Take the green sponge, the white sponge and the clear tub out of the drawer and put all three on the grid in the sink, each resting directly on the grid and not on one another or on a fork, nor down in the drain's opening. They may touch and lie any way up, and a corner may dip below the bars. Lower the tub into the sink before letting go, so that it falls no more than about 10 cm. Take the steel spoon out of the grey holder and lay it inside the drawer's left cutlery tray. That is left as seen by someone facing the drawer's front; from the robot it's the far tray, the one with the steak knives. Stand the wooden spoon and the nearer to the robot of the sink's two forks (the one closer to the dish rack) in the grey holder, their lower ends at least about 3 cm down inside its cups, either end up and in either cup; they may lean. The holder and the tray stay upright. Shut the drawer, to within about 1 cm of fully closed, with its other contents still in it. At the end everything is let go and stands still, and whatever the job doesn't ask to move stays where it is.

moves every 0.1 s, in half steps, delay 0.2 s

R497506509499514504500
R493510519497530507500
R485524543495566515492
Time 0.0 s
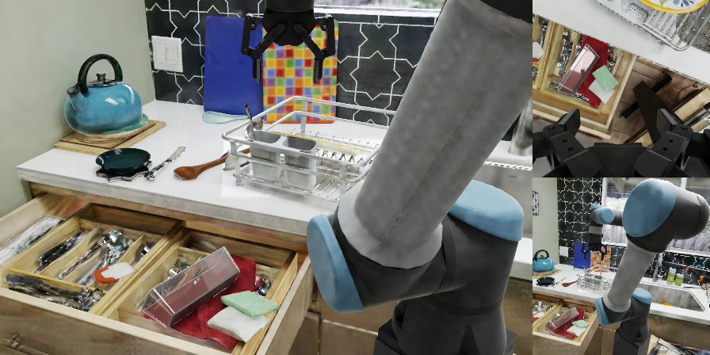C525 R507547445499600502600501499085

R479536565492596522492
R472548584491624530485
R469556597490642534485
R468560607491652538486
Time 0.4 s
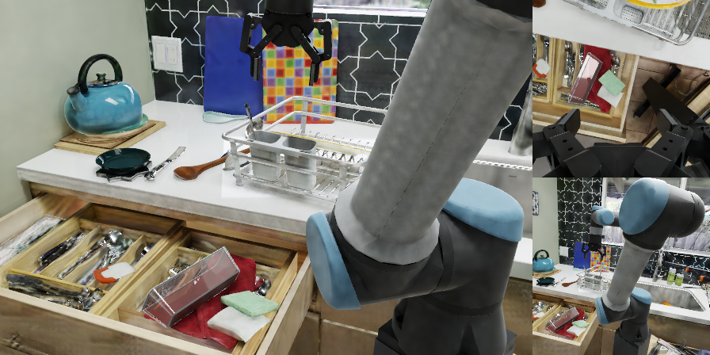C525 R505550451493600501595508471077

R467562612491656540487
R468564616493658542487
R468564617494658546487
R469564619497656549487
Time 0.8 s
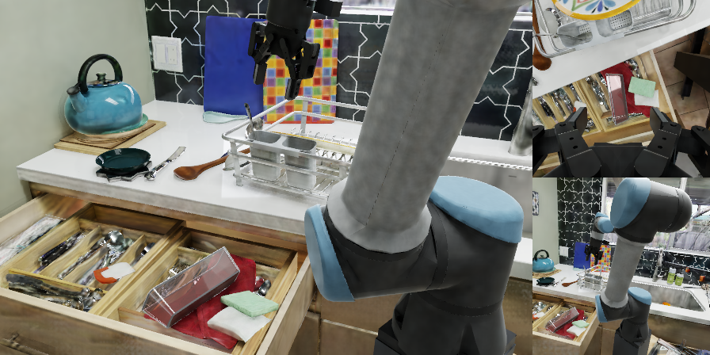C525 R501556465479597508557519420064

R471562619497654553487
R471562619502650559487
R473560619507648562488
R475556612513638563494
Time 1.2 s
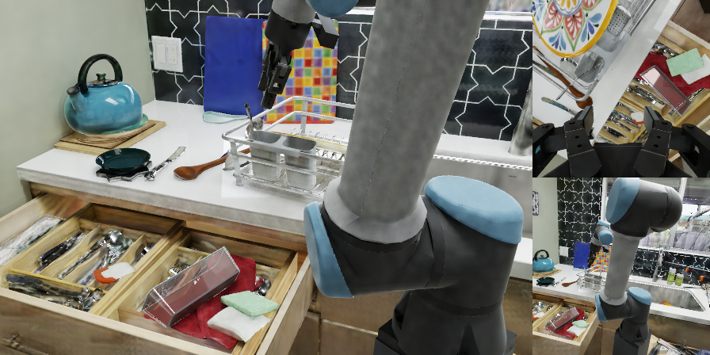C525 R497563480470592525492524403051

R478552606518628564494
R483542584518602554500
R487532563518580544500
R491524538511552528500
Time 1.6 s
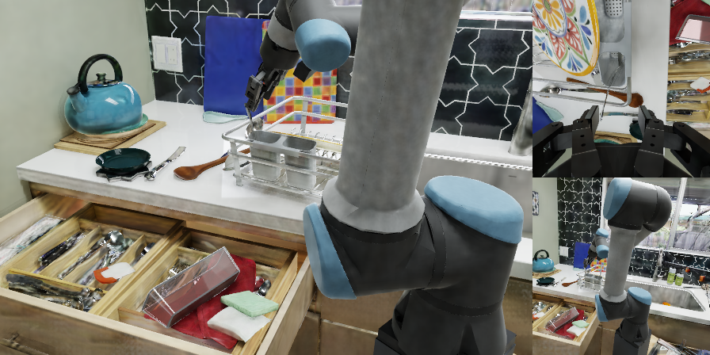C525 R495569494469582549436520426045

R495516519507530517500
R497512507502516510500
R498510500501506504500
R500510498
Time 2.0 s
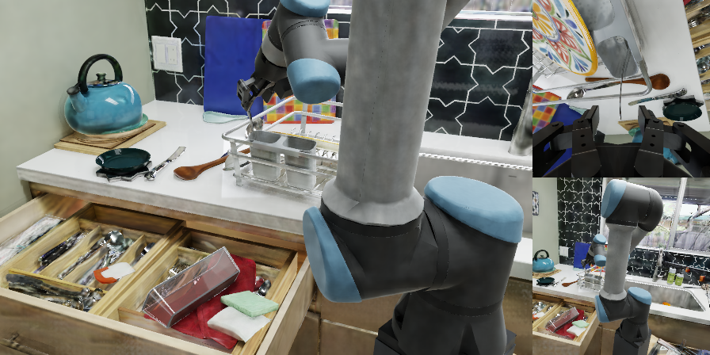C525 R494571500471575559420515442045

R499508496
R499508496
R499506496
R500504498
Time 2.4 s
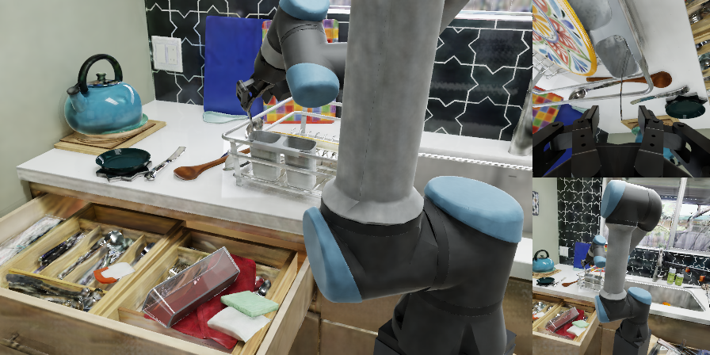C525 R494572500471575560419514443045

hold
hold
hold
hold
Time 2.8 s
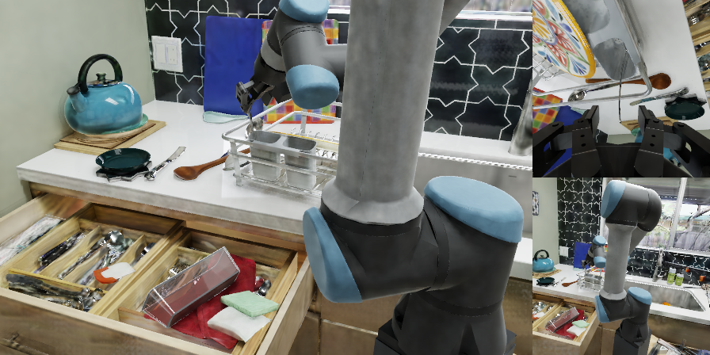C525 R494572499471575559419514443045

R496512509500500500494
R491524518500500500494
R486542533500498500482
R480554544500498500482
R480554544500498500481
R479548542500498500482
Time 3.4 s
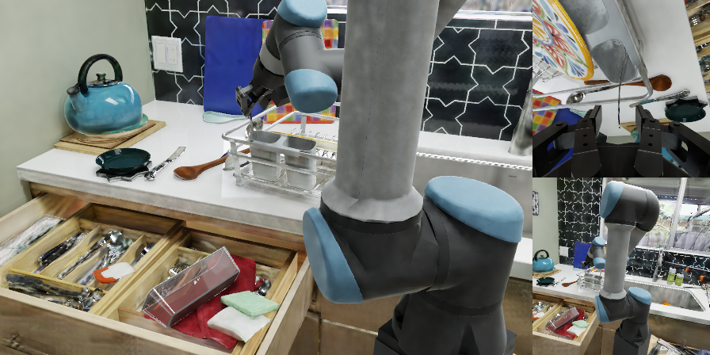C525 R493576501471575559419514443038

R485532531502500500473
R490518522502500502473
R494508513502500502479
R497502509502500502481
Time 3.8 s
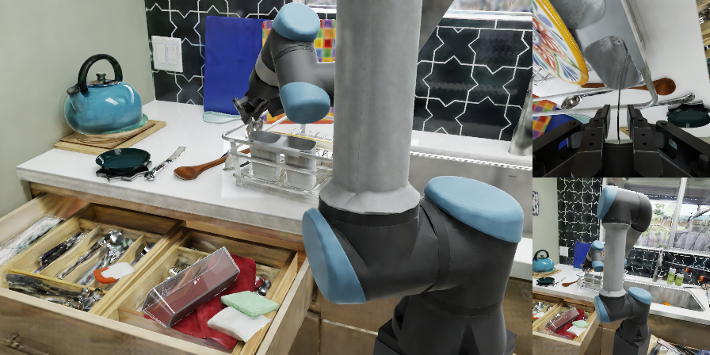C525 R490582506471576559420514442020

R497498507500500500494
R499498504
R499498504
R499498504
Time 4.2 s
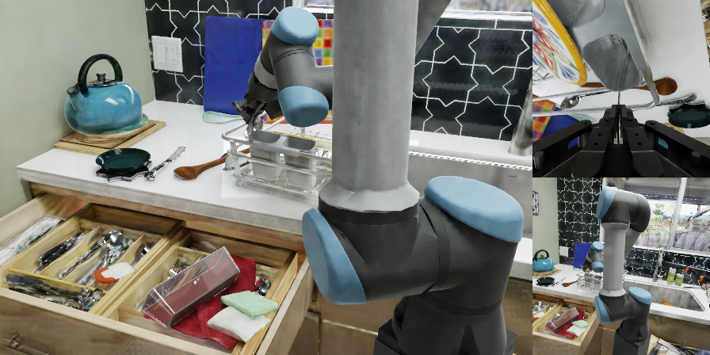C525 R490582506471575559420514442004

R499498504
R498496502
R498496502
R500496502
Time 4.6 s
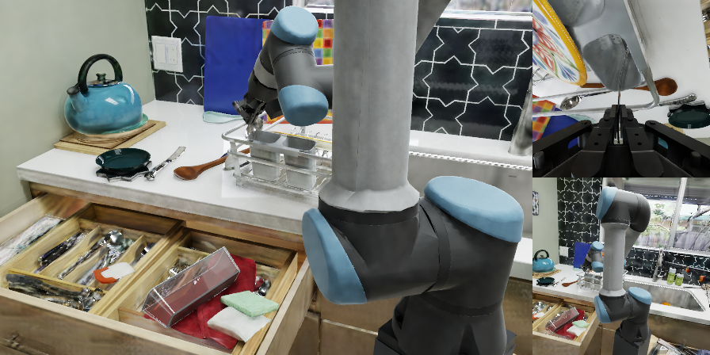C525 R490582506471576558420514442004

R500496502
R500496502
R500496502
R500496502
R500496502
R500496502
R500496502
R500496502
R500476502
R500456502
R500412502
R500374502
R498336502
R498310500
R474314489498490498496
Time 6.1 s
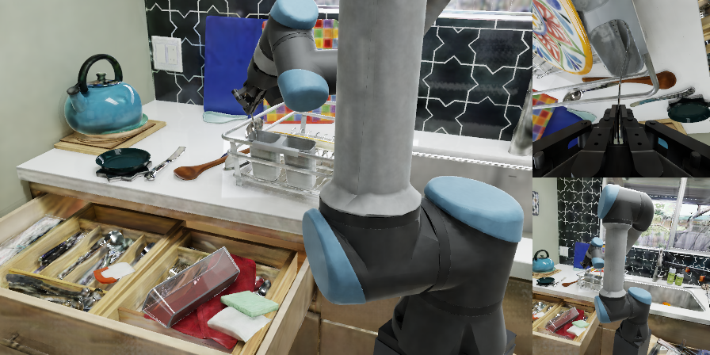C525 R490572507471576558420514442004

R449328477493482495496
R404368454486466488496
R365402439480450481496
R336460424477436474496
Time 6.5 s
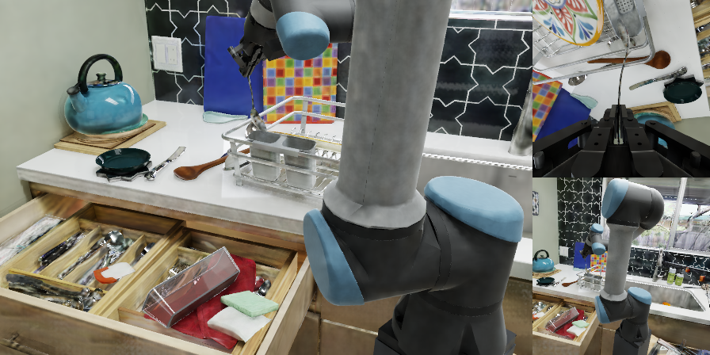C525 R486551505469578555423514438004

R318508415476426470496
R316560413478420465496
R318598413479416465496
R325630418481416465496
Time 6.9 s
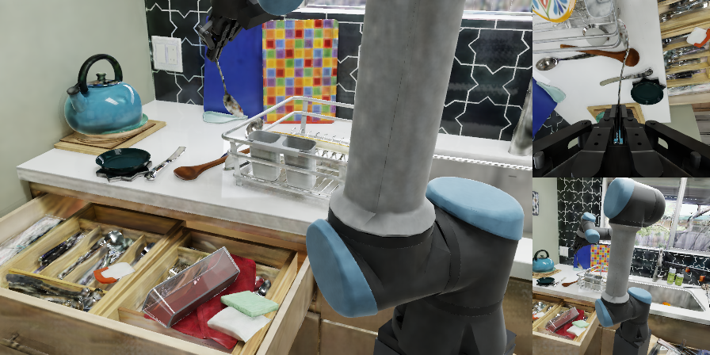C525 R466548497466586538444514419004

R333648420485416464496
R340662425488418466496
R347670428492420465496
R351678431496420464496
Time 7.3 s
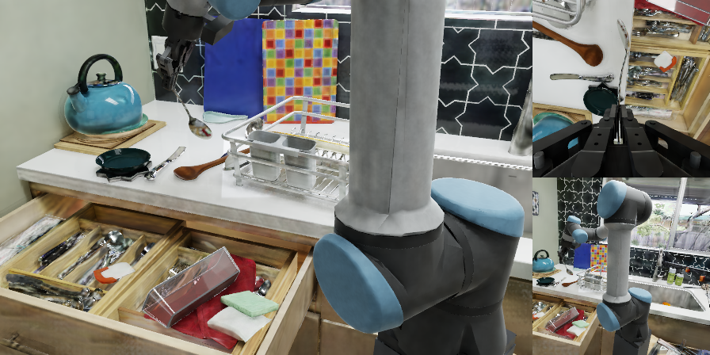C525 R445563487469593520478513403004

R356682432498420466496
R358686436502420463496
R361686438503420463496
R360688444509418460496
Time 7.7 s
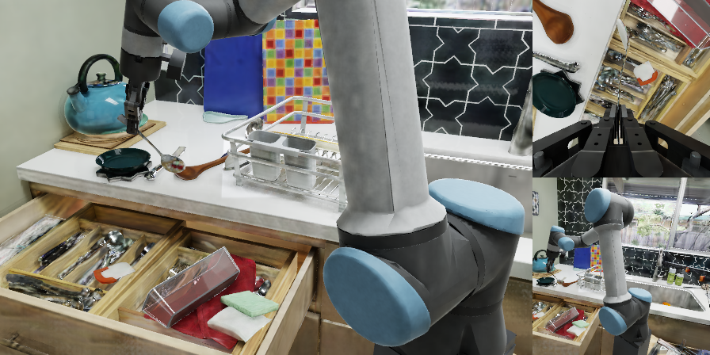C525 R428585479478597509513512402004

R361690448513416457496
R362692458520414452496
R361694464525412449496
R367694483536408441496
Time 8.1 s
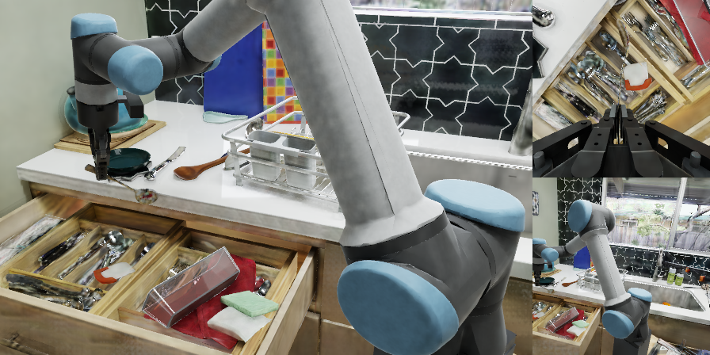C525 R411607472493599508547511412004

R369692497547406435496
R385692517554410437496
R398694531560414440496
R423674534551432454496
